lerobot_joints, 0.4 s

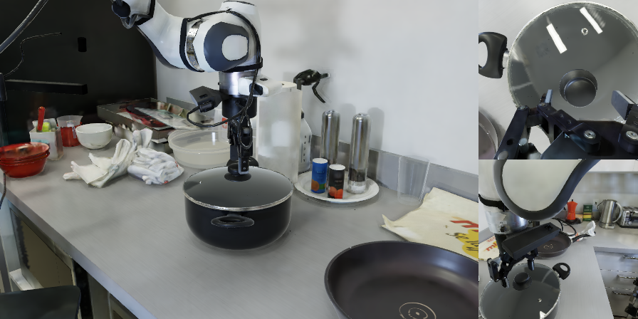R joints 37 27 -1 -100 -1 127 38, 531 390 154, -1 -1 -100, 1 100 -1, 86. Camera 319 -524 504, 21 92 -34, 97 -23 0
{"j1.pos": 37.2, "j2.pos": 27.4, "j3.pos": -1.1, "j4.pos": -100.0, "j5.pos": -1.2, "j6.pos": 127.1, "j7.pos": 37.6, "grip.pos": 97}

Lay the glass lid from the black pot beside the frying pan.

{"j1.pos": 37.0, "j2.pos": 26.5, "j3.pos": -1.0, "j4.pos": -102.0, "j5.pos": -1.0, "j6.pos": 129.0, "j7.pos": 37.4, "grip.pos": 27}
